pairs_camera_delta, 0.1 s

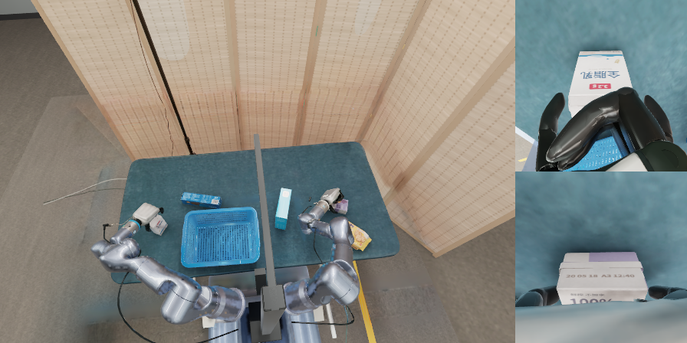R 419 177 1390, 40 59 70, 26 -80 53, 86, tips -25 79 132, -33 150 135, -35 78 86, -47 79 69, -62 78 62. L -494 242 1273, 24 62 75, 40 -77 50, 89, tips 26 79 131, 38 153 133, 37 79 83, 48 81 66, 63 81 57. Camera 1277, -1 -56 -83

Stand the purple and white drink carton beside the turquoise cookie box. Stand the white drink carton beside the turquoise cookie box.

R: position x=-2 y=+2 z=+0 rotation rx=-0.4 ry=+0.8 rz=-0.5 grip=+8 thumb thumb_x=+0 thumb_y=+0 thumb_z=+0 index index_x=+0 index_y=+0 index_z=+0 | L: position x=-1 y=+3 z=+2 rotation rx=-0.6 ry=-0.1 rz=+0.2 grip=+6 thumb thumb_x=+0 thumb_y=+1 thumb_z=+0 index index_x=+0 index_y=-1 index_z=+0
